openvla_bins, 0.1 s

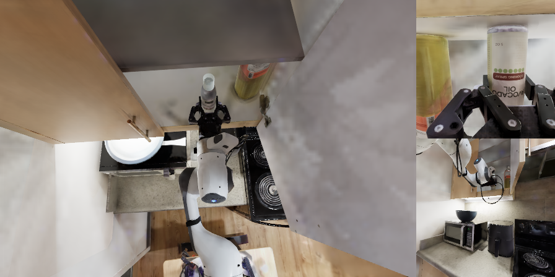R 1 -138 692, -4 -90 44, -100 4 -1, 53. Camera 1351, 0 -29 -96

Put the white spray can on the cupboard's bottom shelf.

128 129 128 128 128 128 59
